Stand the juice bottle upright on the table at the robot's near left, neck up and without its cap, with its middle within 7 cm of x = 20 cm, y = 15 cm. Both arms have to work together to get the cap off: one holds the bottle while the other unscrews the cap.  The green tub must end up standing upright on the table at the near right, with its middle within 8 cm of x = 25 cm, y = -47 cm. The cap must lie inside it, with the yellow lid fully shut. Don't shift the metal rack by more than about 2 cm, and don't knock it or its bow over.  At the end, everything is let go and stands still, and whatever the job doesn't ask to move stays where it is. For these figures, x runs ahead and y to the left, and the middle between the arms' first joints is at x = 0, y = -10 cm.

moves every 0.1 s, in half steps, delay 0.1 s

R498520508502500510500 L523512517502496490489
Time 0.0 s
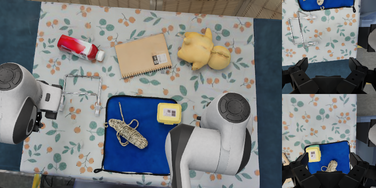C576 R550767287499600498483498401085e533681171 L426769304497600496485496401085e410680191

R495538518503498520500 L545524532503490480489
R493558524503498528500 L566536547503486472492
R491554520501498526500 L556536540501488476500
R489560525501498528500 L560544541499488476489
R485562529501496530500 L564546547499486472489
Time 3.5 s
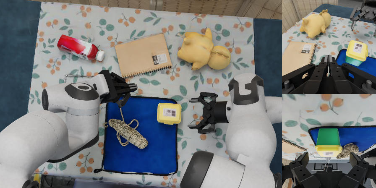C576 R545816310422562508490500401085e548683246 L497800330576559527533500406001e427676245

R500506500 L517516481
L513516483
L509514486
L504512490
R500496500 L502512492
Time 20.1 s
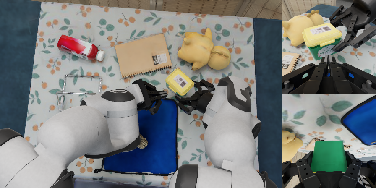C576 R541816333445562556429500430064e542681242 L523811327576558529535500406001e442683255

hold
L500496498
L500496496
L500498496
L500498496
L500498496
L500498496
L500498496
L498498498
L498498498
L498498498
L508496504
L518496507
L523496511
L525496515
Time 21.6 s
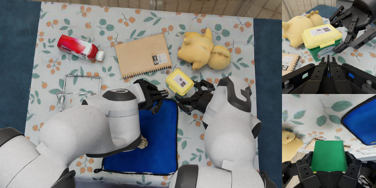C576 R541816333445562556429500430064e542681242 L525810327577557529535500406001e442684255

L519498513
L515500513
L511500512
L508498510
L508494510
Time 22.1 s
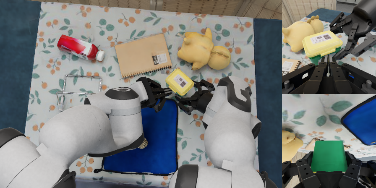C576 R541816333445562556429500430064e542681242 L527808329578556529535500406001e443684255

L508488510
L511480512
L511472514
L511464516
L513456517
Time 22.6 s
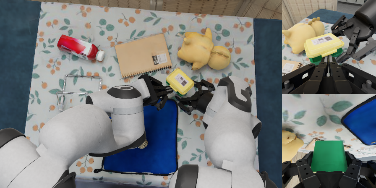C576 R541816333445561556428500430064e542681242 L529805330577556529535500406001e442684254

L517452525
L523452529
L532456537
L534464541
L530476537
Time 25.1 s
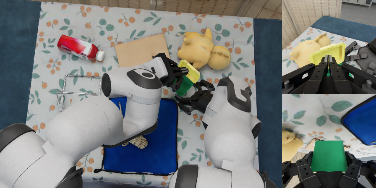C576 R541816333445562556429500430064e542681242 L541794343576558529536500407001e446686257

L496496500
L496496500
L496496500
L498496500
L498496498
L498496498
L500496498
R513500487 L470488493500502500514
R527500473 L442480491500502500506
R538500462 L415472484
R548500446500494500490 L399476486498506508504
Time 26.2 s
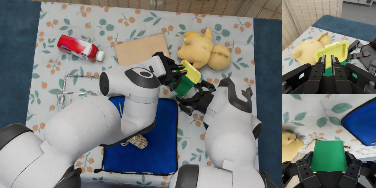C576 R543817331446562556428500430064e543680242 L536793345575559530536502407007e444685256

R553498436500488502490 L393482487497512516508
R551496434502484502490 L399488488497514518505
R553498428502478504490 L408500494497514522506
R553500424502472504490 L416510498495516524507
R551504422500470504490 L426516499495516524505
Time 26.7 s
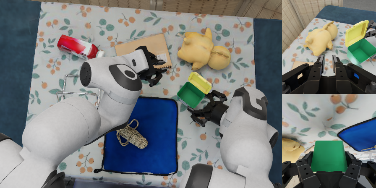C576 R553818319440562550436500423064e548680240 L519791348567569527530508405022e437681253

R555508421500468502490 L428518501495516526507
R554512419500466502490 L428520503493518526507
R555516423500466502490 L430520501493518526500
R559520425498464502490 L428520503493516526507
R563524427498464502490 L426520503493516528507
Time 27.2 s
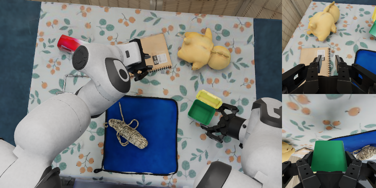C576 R563818304431562538453502412064e553680239 L506794353555581521519513403032e435681254

R563526429496464502490 L428520503493516528505
R565526427496464502490 L426522503491516528507
R565526425496462502490 L426522505491516530507
R565526427496464502490 L428522507491516528500
R561538431496466502490 L423524515493516532507
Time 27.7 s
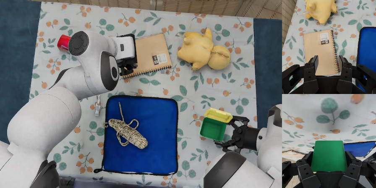C576 R573820290425562523472502404064e559684243 L493797356540590517507515401043e433681255

R557548433496468502490 L417526522494518536507
R544546450494474504490 L435524517493514530500
R529556469494482504490 L433528521491514532506
R517562485494488504490 L429532525492516534506
R512554493494492504490 L443530521491514530505
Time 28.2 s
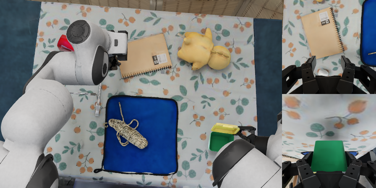C576 R580827282423563513485502401064e564689249 L479800361522597514494515401057e433682257

R508546498496494504490 L435530525493514532507
R508538502 L427532527494516536507
R508528506 L439528521493512532506
R508520508 L433528525494512534507
R508514510 L425528527494514538507
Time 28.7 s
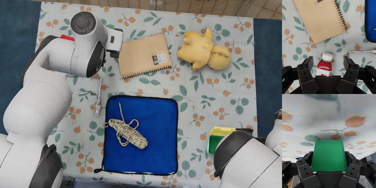C576 R580832281422562510488500401064e566693254 L467803366504599513482513403064e434684260

R508512510 L437524523493512532507
R508510510 L433524525494512534507
R506510506 L435524525494512534507
R504510504 L435524523494510534505
R504508502 L453520516493506526500
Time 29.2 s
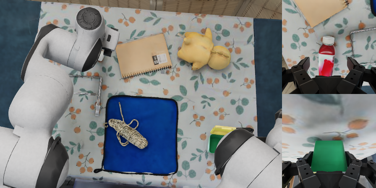C576 R580833281421561510487500401064e566694255 L456806371486598513471509405078e436686264

R504508502 L456518512495506522507
R504508502 L460514510495506520507
R502508502 L460512510495504520505
R502508500 L464510508495504520500
R502508500 L466510508495502518500
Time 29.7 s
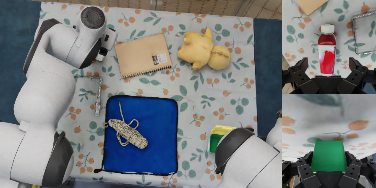C576 R580833282421560510487500401064e567694255 L450808374478596514466506406085e438688266

R502508500 L470510505495502516500
R502508500 L470510503495502516500
R502508500 L470508503495502516500
R502508500 L472508501495500514500
R502508500500500496521 L478506501495498512500
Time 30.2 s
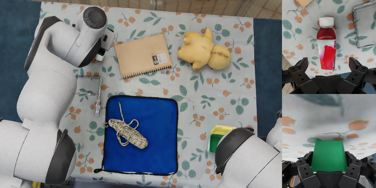C576 R580833282421560510487500401064e567695255 L447809376473595515463504407085e439689267

R502508500500500496521 L482504499494498510500
R502508500500500496521 L486504497494498510500
R500504498498500498514 L488504497494498508500
R498500496498500498505 L488504495494498508500
R498494498 L488504495494498508500
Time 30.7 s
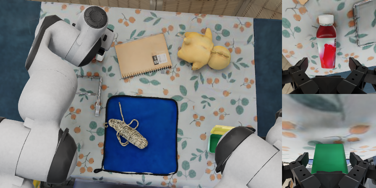C576 R581835282422561510487500401085e567695256 L446809376471595514463502407085e440690268

R498492500 L490502496496498506500
R498492500 L494502498
R498492500
R498492500
R498492498
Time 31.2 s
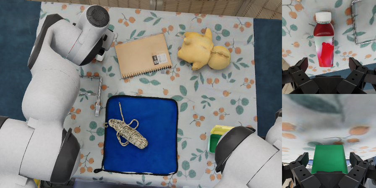C576 R581835282422562510487500401085e567695256 L444809376468594512463500407085e441691268

R498492498
R498492498
R498494496
R498496494
R498498494
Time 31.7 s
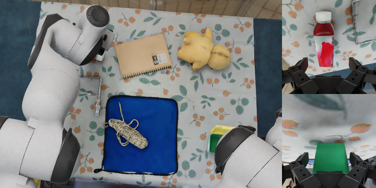C576 R581834282422562511486500401085e567695256 L444809376468594512463500407085e441691268

R498500494
R500500496
hold
hold
hold
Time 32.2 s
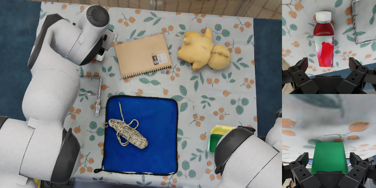C576 R580834282422562511486500401085e566694255 L444809376468594512463500407085e441691268

hold
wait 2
R516488499 L496526510
R532478497 L491554520500498500500
R534474496 L489562525
R544464498 L485584533
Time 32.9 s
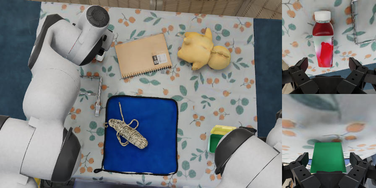C576 R583833281423563510487499401085e566694255 L443811375467594512464499407085e442692269

R548454498 L486596539502498496500
R552442502 L484600537
R556434503502500504500 L480602535
R547422520500500496500 L483584531
R534414535499500488500 L489568529
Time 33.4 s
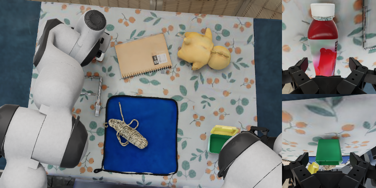C576 R593824280425565509487499401085e566691250 L438828378467594510466498406085e444699277

R518422537499500488500 L497546524
R506418544499500484500 L503528522
R504420544499500480500 L507516520504504496500
R504434536499500482500 L507510518504504496500
R502430538499502480500 L507510516
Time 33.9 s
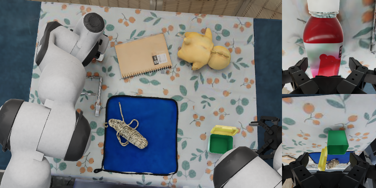C576 R597810289432573508488499401085e561684241 L437832380467594511466499406085e445703280

R502428538499502478500 L505512512
R501438530499502480500 L500510508
R494434536499502480500 L500508504500502500460
R488430539497504478500 L500504502500500500460
R487442533497504480500 L502500500500500500460
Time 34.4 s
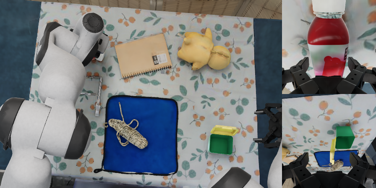C576 R598798296442581507487500401085e556678231 L438834381468594512465500406076e445704281

R470442539497506480500 L502498500500500500460
R456446544497510480500 L500496498500500500460
R456458536495510484500 L500496498500500500460
R439464535495512486500 L498498496498500500460
R429472533495514488500 L498498496498500500460
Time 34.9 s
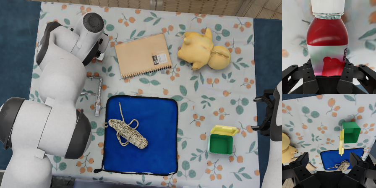C576 R593787305455589507482498402085e552675221 L438833382468594513465500406048e445704281

R435482527496512490500 L498498496498500500460
R425488525496514490500 L498498496
R419492526496516492500 L498498496
R429494519496514492500 L498498496
R423494521496514492494 L506472492498498492490
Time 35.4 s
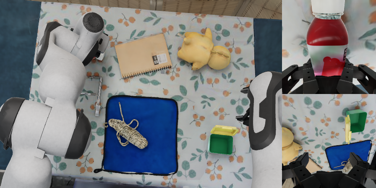C576 R579784312461592508473497404085e549674214 L438833382468594512464500407048e444704281

R421494524496516492494 L511446485495498484490
R431496519496514494500 L515436485493498482490
R425496521496516492500 L525416483493498476490
R423496523494516492500 L533400482491496470490
R433496519496516492500 L533406482491496472490
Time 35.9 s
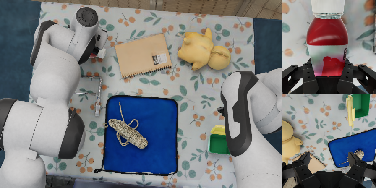C576 R567782317466593509465496406079e546673211 L441829382477597509466501406048e441701280

R427496523494516492500 L548418490491498468490
R425496523494516492500 L560434499490498464490
R435498521494514494500 L558452503491498468490
R429498523496514492500 L567466515490498466490
R425498525494516492500 L573474523488496466490
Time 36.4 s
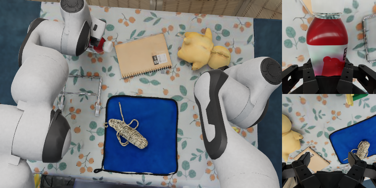C576 R552780322471595509455495411079e544673210 L451818381500600503468503405048e434697279

R435498523494516492500 L567478525491498470490
R429498525494516492495 L572484533489498468490
R427496531494516492495 L576488535488498464490
R437496531494514492500 L568492533491498468490
R432496535494516492500 L565492529490496466490
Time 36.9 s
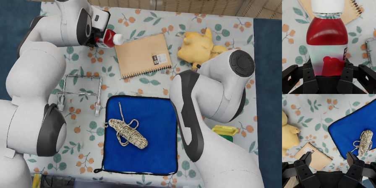C576 R538778326477597509446495416074e541673211 L464816385522598497471504405048e431700283

R428498541494516492500 L567492523488496464490
R438504539494514492500 L559490517489498468490
R432506543492514492500 L554488510488498466490
R428508547490516490500 L552486502488498464490
R438510545490516492500 L546486496489498468490
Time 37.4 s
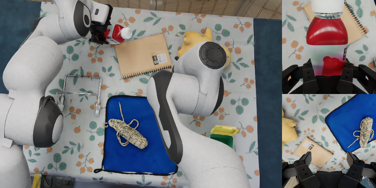C576 R526776330481598510439496421074e539673212 L473816387540591493473504404048e428704287

R430508547490516492496 L539486484488498466490
R426508547490516492500 L537486474488498464490
R436508543490514492500 L531486473488498466490
R428508543488514493500 L524488455488498464490
R424508543486516493500 L519488439486498463490
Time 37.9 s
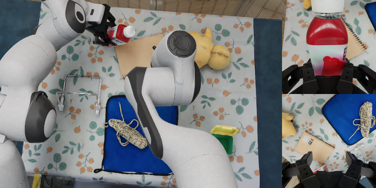C576 R513774337487599510431498427070e536673219 L479815384559580489476504403048e423706289

R434508539486514493500 L515488437489500468490
R428508541486516493500 L509486424486500467490
R424508543486516491500 L504482412486498465490
R434508539486514493500 L502478414489498468490
R428508541486514493496 L498476404489498468490
